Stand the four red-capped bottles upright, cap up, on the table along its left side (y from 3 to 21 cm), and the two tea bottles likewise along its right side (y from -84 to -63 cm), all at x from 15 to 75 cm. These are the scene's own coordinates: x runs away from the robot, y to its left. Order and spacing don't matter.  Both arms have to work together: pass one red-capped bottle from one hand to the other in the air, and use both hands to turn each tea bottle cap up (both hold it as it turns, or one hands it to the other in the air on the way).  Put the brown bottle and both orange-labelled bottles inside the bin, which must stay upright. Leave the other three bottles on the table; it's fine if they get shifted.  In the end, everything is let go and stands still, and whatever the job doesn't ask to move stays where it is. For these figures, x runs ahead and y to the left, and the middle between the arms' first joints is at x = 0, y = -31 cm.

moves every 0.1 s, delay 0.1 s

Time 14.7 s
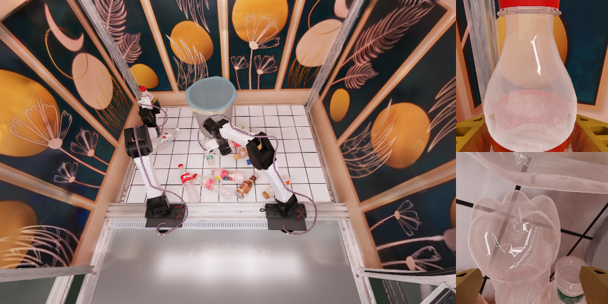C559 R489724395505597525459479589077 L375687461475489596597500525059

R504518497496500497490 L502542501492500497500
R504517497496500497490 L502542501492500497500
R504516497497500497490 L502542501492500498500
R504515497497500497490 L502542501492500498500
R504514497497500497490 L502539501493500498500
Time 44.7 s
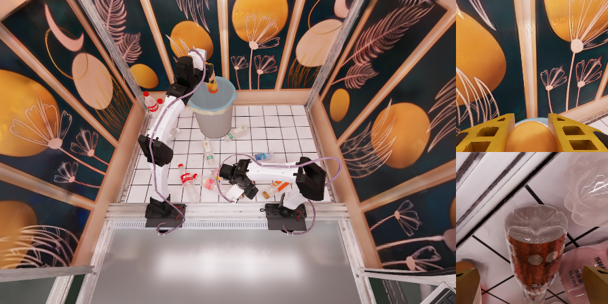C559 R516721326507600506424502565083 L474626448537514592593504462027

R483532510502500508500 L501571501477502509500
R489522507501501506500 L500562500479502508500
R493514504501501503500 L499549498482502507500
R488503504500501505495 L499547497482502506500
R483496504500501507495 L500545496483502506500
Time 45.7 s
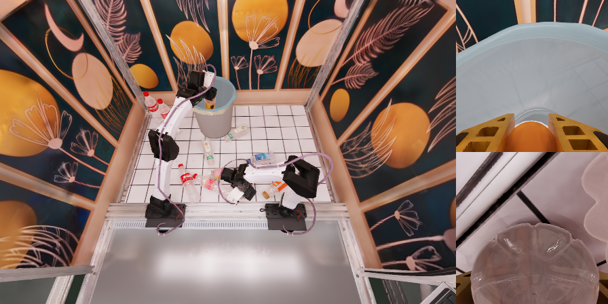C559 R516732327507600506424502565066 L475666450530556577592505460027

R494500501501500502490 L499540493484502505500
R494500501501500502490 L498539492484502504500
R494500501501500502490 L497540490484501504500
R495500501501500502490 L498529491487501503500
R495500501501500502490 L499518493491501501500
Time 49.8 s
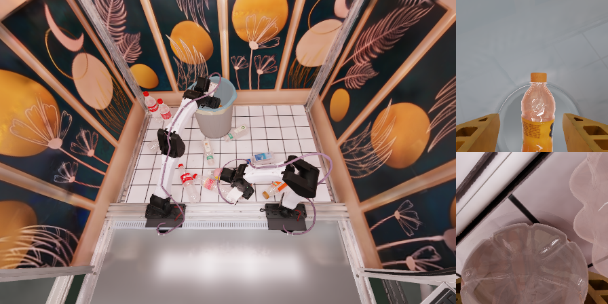C559 R514731328505600507424499565055 L475683450526571565591504459052

R517436491499501496500 L493426480511500494500
R515430506508495490500 L494450481506500496500
R511434520516489483500 L497475485500500497500
R492444540528484481500 L496483478498502497500
R479454555538481481500 L494477468499504496500
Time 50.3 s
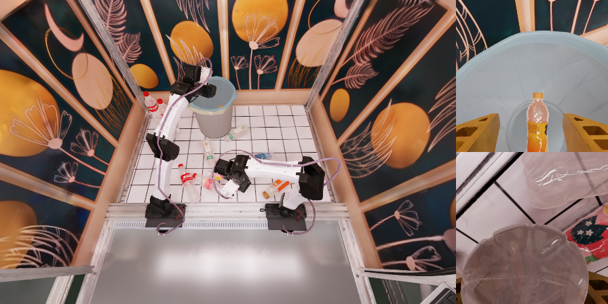C559 R507708332502598518420491560055 L472654443530558576591504460052

R470469558542482482500 L494486442489513497500
R464477557544483484500 L496488422482522499500
R456479556544485483500 L499492423484525497505
R448475556545486483500 L501500430488525497505
R444469555543488482500 L497518431489522496505
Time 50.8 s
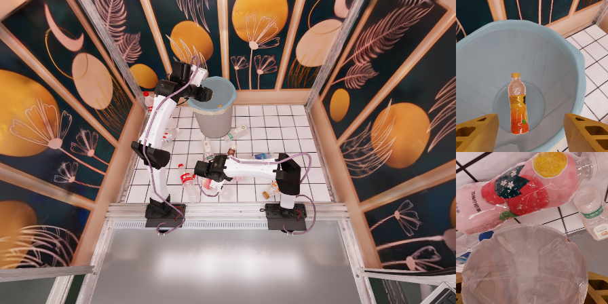C559 R490701350511579560407487535055 L471643419546563563583496444055

R445465552542489480500 L496530429489520496500
R458471541532493484500 L500535425482525492500
R471479530523496488500 L504529427478531487500
R490484515512499494500 L504526433473531482505
R501487506505501500500 L502532430467530480505
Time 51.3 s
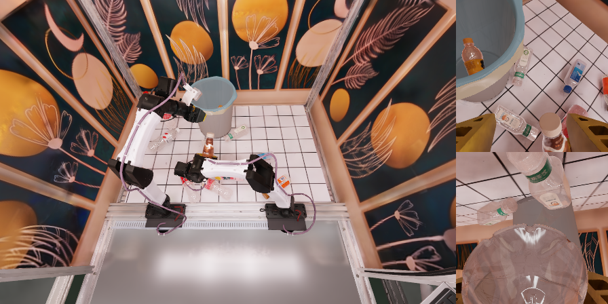C559 R470697365513553584402493519055 L468648389565567536564478427059

R508492503502502499500 L500540459472519487500
R510497502502502498500 L498543489480508495500
R510497502502501498500 L499533503488503498500
R510497502502501498500 L499526506491502499500
R510497502502501498500 L499522507492502499500
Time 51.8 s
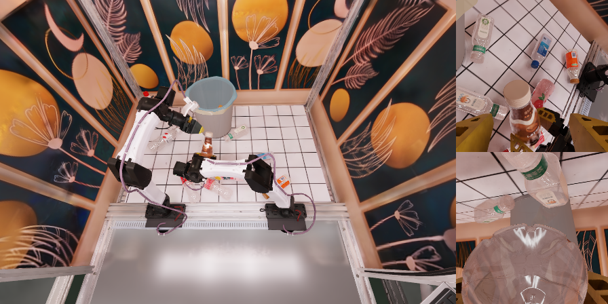C559 R470697365513552584402494519055 L466657378574566511550456425063

R508495502 L500520507492502499500
R508494502 L500520506492502499500
R507493502 L500520506492502498500
R506491502 L500517504493501499500
R504490502 L500511500495501499500
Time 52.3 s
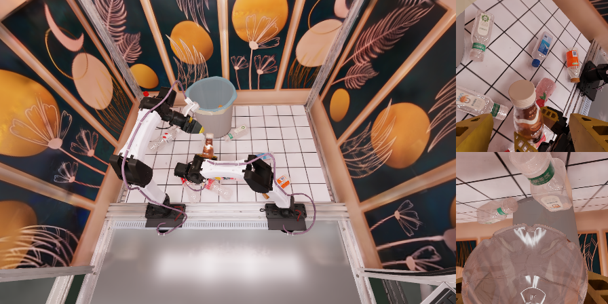C559 R471699365514552584402496519055 L466661380574566508549454426063

R503489502 L501504498
R502491501 L501501498
R502496501 L500501498
L500502499
hold
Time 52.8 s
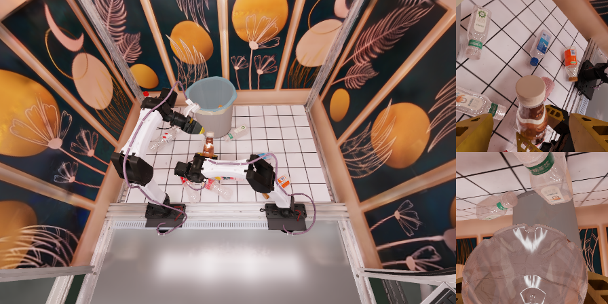C559 R471696365514550585402494519055 L466662380575566506548451427063

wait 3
L504500504504497501500
L508500508507495503500
L519509513510493502500
L530512518514492500500
L534516516511494499500
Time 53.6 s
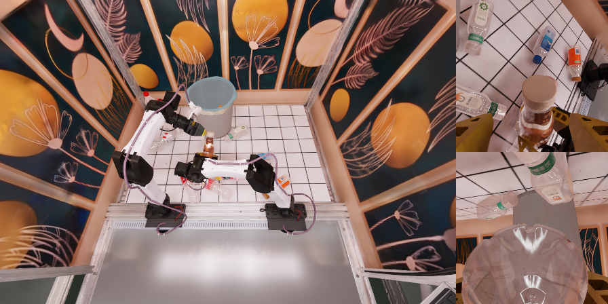C559 R472696365514550585402495519055 L469669380573568505551450429063

L533515518509495499500
L522505516508496499500
L515503511506497500500
L507498504503499499495
L502495497501501498495
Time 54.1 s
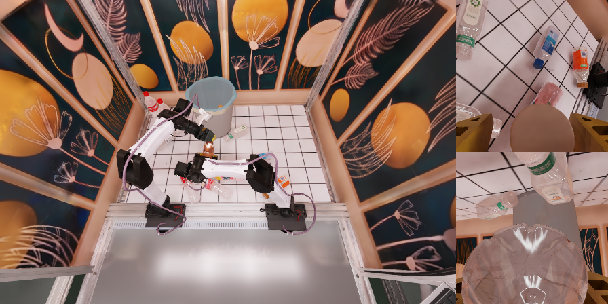C559 R472696365514550585402495519055 L478677380573568506551451429062

L502494498501501498490
L502494498501501498490
L503495498501501499490
L502495498502501499490
L502495499502501499490
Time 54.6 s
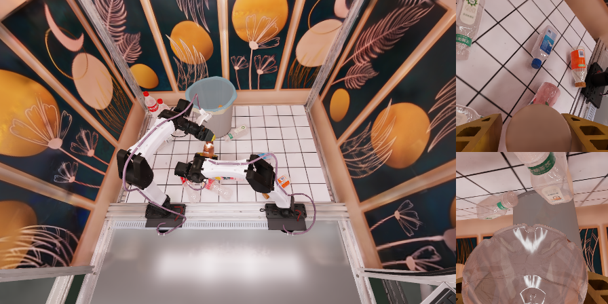C559 R472696365514550585402494519055 L478677379574567505550450429046

L502495499502501499490
L501496500502500500490
L500497502503500501490
L499497503503499501490
L499497503503499501495
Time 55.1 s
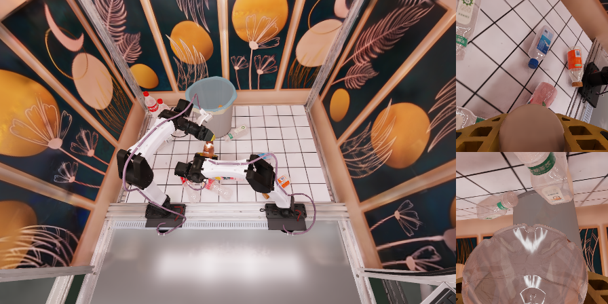C559 R472696365514550585402495519055 L479676379575566504549449429034

L499497503503499501495
L499497503503499501495
L499497503503499501505
L499497503
L499497502
L499497502
L499497502
